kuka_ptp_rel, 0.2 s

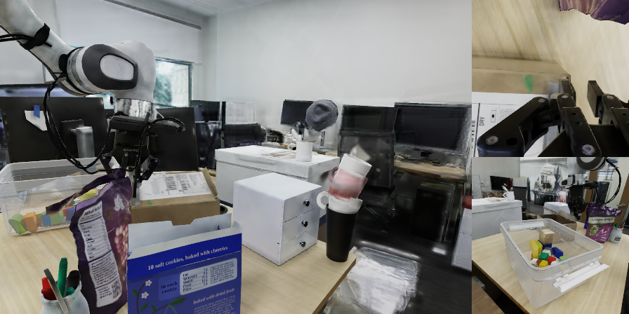R joints -8 8 5 -121 -4 120 -65, 516 -45 148, -20 -8 -98, -90 41 15, 23. Camera 174 -614 377, 78 58 -21, 60 -80 4

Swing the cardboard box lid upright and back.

PTP_REL {A1 0.03, A2 -0.15, A3 0.00, A4 -0.01, A5 -0.12, A6 -0.16, A7 0.07}
GRIP(24.1)
